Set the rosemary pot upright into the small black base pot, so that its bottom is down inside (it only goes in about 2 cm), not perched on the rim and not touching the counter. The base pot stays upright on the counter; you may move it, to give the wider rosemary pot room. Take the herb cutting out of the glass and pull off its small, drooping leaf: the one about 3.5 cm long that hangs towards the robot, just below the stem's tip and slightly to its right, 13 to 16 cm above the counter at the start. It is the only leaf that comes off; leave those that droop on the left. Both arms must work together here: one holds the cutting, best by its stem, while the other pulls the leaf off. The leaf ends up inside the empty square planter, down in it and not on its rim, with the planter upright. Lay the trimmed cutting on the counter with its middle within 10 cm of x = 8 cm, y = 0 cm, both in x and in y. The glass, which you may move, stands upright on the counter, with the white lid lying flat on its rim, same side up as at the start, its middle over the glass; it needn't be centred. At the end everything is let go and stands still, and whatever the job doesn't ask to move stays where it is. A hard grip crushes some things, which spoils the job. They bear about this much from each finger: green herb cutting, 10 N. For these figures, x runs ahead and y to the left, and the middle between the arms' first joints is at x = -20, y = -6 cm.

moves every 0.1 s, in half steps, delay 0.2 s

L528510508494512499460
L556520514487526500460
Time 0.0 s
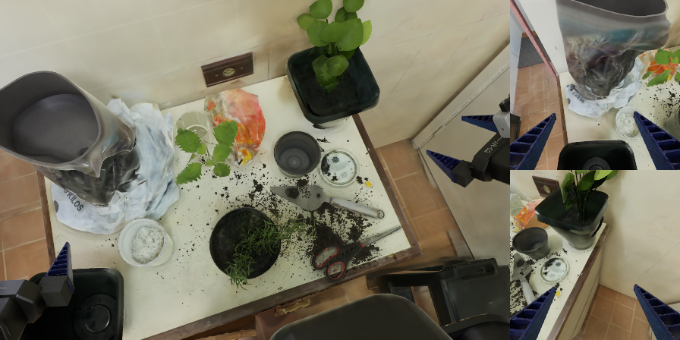C571 R588664324446557562574498567103e639636219 L416637267496557582600500505104e415609148

L563524518485530499460
L561522517485530499461
L561522517483530498474
L563522518486528497489
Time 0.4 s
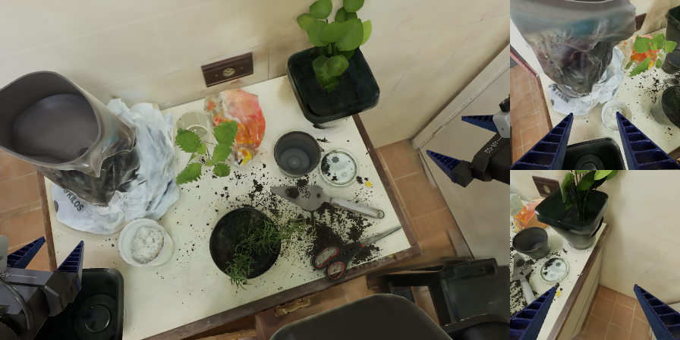C571 R588664324446557562574498567103e639636219 L428642270511565576599499487050e411607155

L562524519486528497500
L563524518485530499500
L561522517485530499500
L561522517483528498500
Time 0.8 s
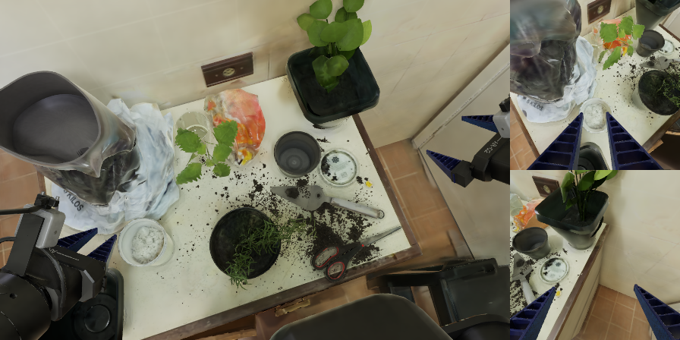C571 R588664324446557562574498567103e639636219 L441647273527572563594495466032e406603168

L559528517483528498500
L560532516485528499500
L536522510491516500500
L531528510491514500500
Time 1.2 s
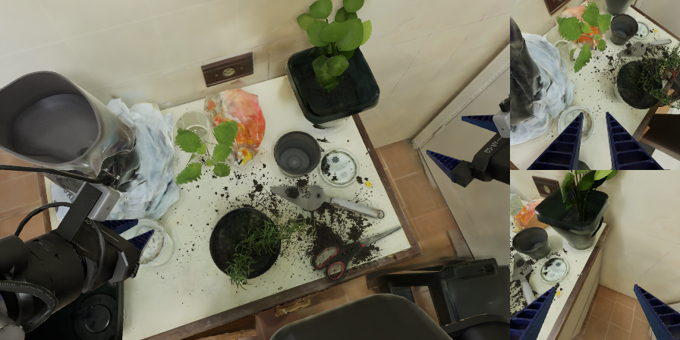C571 R588664324446557562574498567103e639636219 L455652277541578547584489447032e403600185

L539538512489518499500
L540538510489518499500
L529532509492514498500
L523526508494512499500
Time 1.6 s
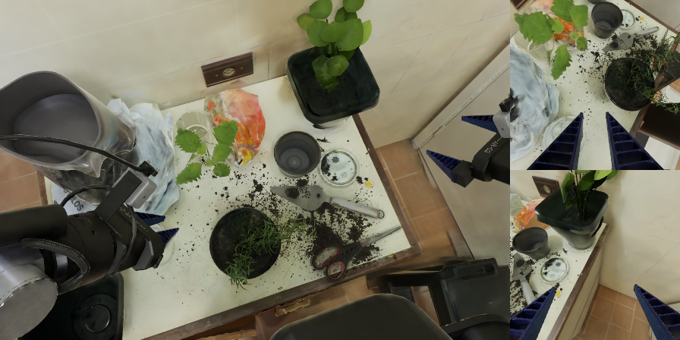C571 R588664324446557562574498567103e639636219 L463658279546581536576485437032e403599197

L518522505494508499500
L514518503496506500500
L510516503496504500500
L509512505498504499500
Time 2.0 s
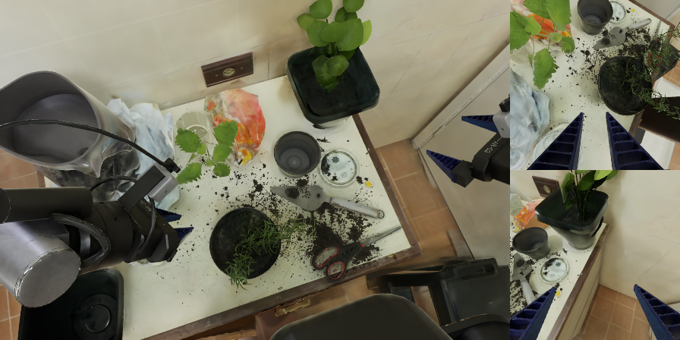C571 R588664324446557562574498567103e639636219 L468664280549582528570481432032e404599205

L507510504498504499500
L508508502
L506508501498504499500
L506510501
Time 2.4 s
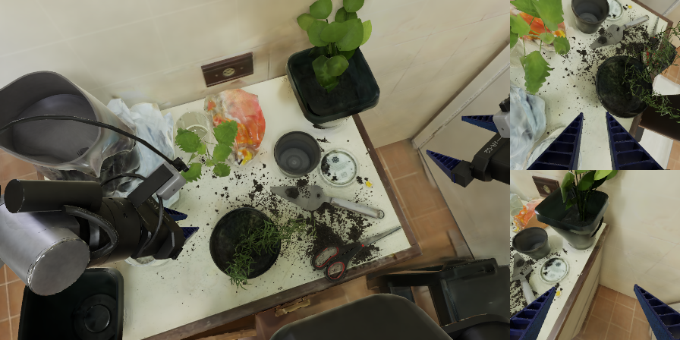C571 R588664324446557562574498567103e639636219 L470666281550583525568480430032e404600208

L505508503497502501500
L504504502
hold
hold
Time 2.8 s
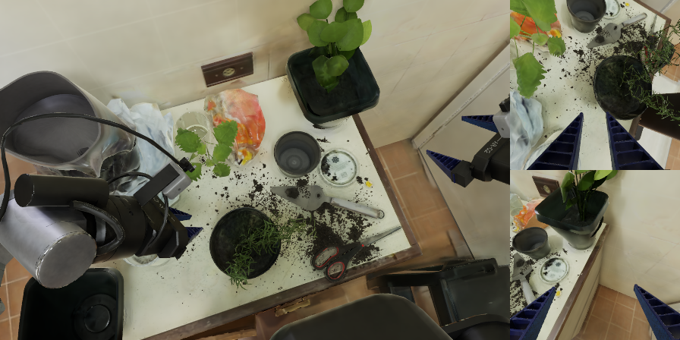C571 R588664324446557562574498567103e639636219 L471667281551583523567479428032e405600210

hold
L508524511e502508517
L537574529499498502500e511524556
L566610533e520540583
L565592514497502496500e517538566
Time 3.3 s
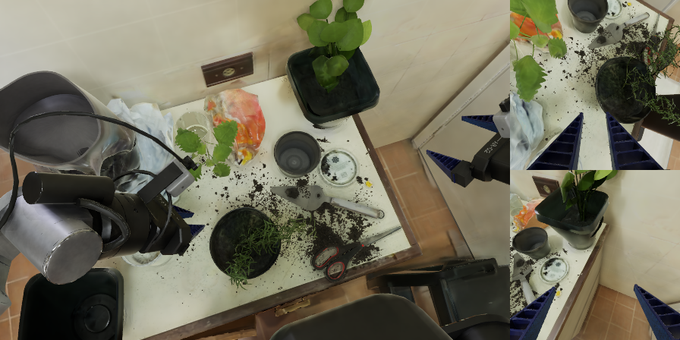C571 R588664324446557562574498567103e639636219 L473671283550583524567480429032e405602213

L532542499e508518527
L505508498
hold
hold
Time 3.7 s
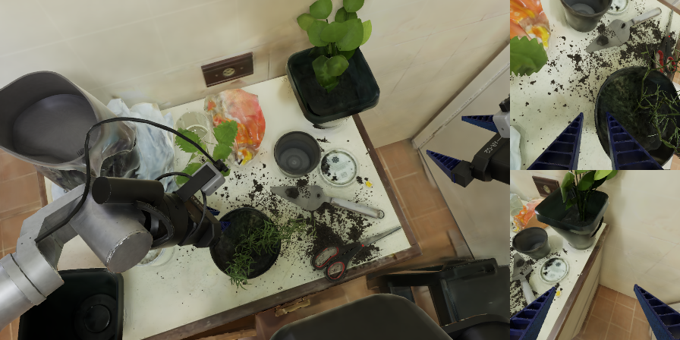C571 R588664324446557562574498567103e639636219 L482686287551583523567478429032e408607223

hold
L502500501500502500469
L502500501500502500469
L500500500500500500483
hold
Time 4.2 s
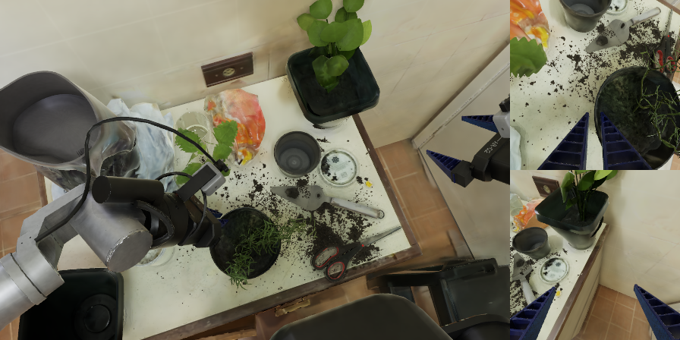C571 R588664324446557562574498567103e639636219 L483685287551583523566478428010e408607223

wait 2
L495466497
L488432493
L483414498503508499498
L475418496503514499498
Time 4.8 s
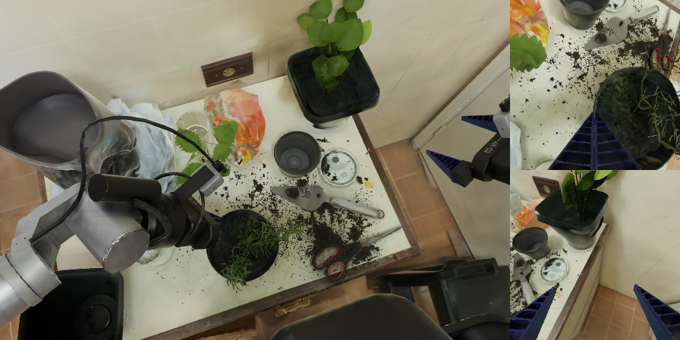C571 R588664324446557562574498567103e639636219 L481682285551583521566478429003e408606222

L468420497503516499498
L467420494503518499498
L480452499503510499498
L494482506
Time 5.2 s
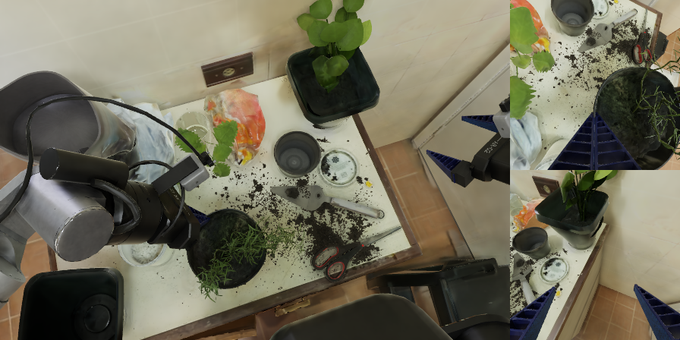C571 R588664324446557562574498567103e639636219 L476666282553584515557478421003e407602218

L501496503
L501496503
L502496501
L502496501
L502496501
L501496503
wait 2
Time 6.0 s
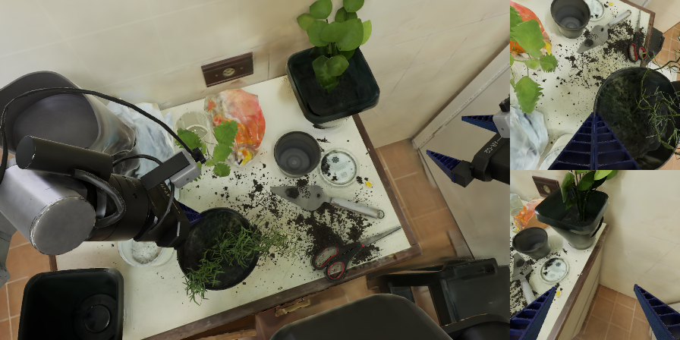C571 R588664324446557562574498567103e639636219 L474662282553583515555479419003e407601217

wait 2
R496508498e499506502
R487526495496498500500e495524504
R472550489493496501500e491548513
R450568487490494502500e483568518
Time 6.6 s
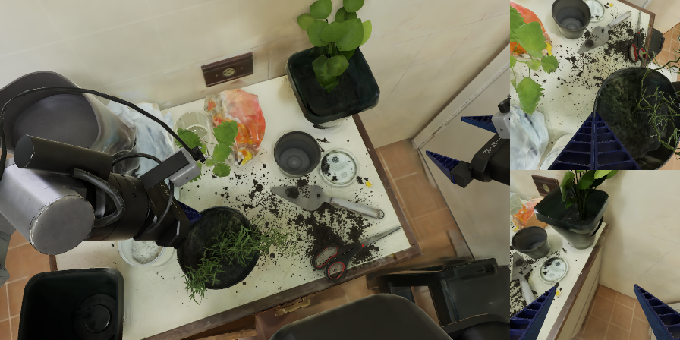C571 R587666324446557562574498567103e639638220 L474662283554583515555479420003e407601217

R424578485489490503500e475580530
R397574484492484502500e466588543
R375566484493480501500e456590554
R361550485497478501500e446586564
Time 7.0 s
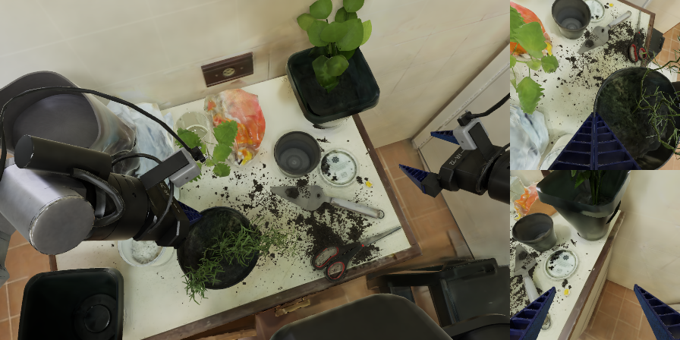C571 R576680321444561555571502570103e635651225 L474662283554583515555479420003e407601217

R356532485500478500500e440576566
R362514483503478499500e439562565
R378500483507478499500e444546559
R406494484507484499500e455532542
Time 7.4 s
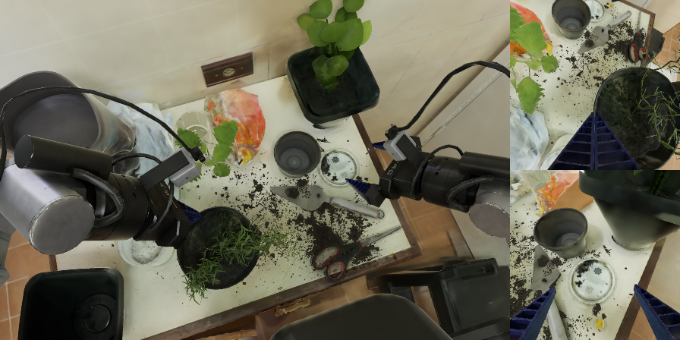C571 R550690319437563546561503579103e624668237 L474662283554583515555479420003e407601217

R442494490504490500500e473518526
R476496494e490506510
R495500497
hold
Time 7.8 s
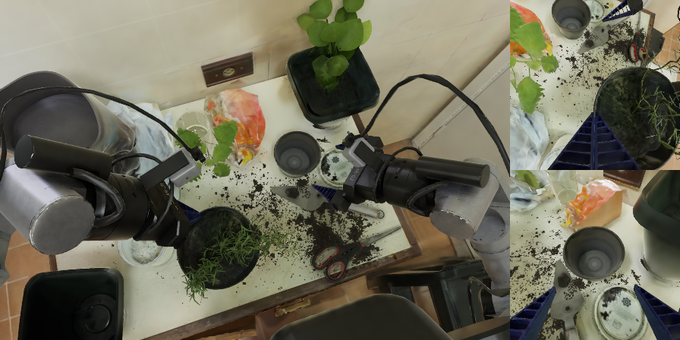C571 R534689316433562542553500585103e616674245 L474662283554583515555479420003e407601217

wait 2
R490508506e496500507
R467526523498502504500e489500521
R443548540e482500538
R433566541e477496547
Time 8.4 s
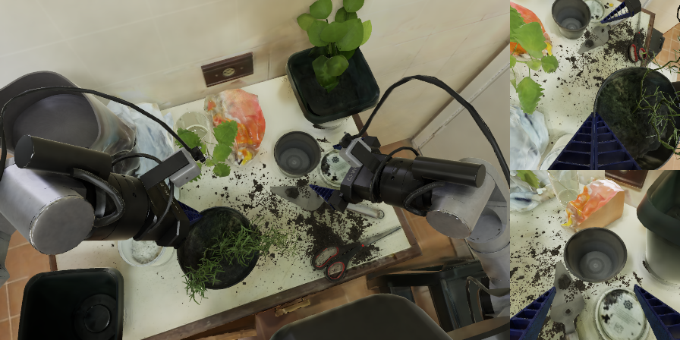C571 R530691319433561542554500584103e615674247 L474662283554583515555479420003e407601217

R439566533499498497500e478494545
R463548519e486496531
R487522507e493498512
R500504504
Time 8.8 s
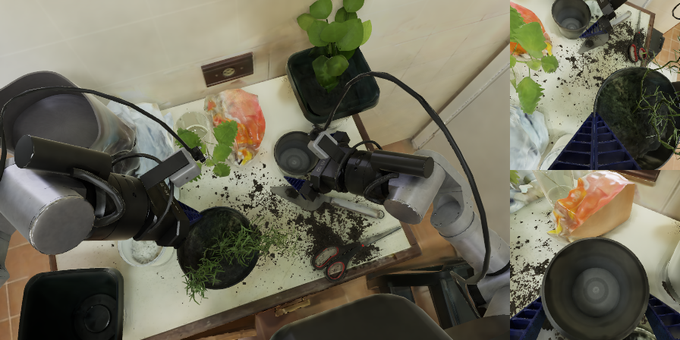C571 R519702325433561542553501585103e612674253 L474662283554583515555479420003e407601217

R501500503
hold
hold
R502500501501500498460
R502500501501500498460
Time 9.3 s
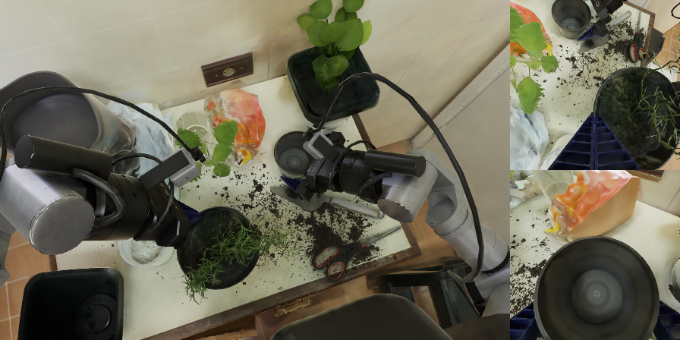C571 R518704326433561542553501585103e611673255 L474662283554583515555479420003e407601217

R500500500500500500460
R500500500500500500460
R500500500500500500460
R498470487
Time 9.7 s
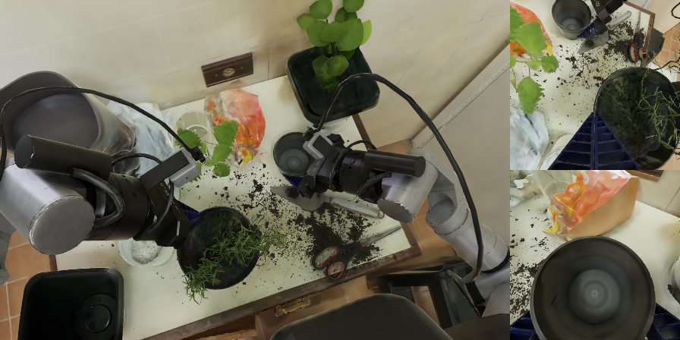C571 R519704326433561542553500585089e611673255 L474662283554583515555479420003e407601217

R495440475
R492420473
R494422472
R497452485
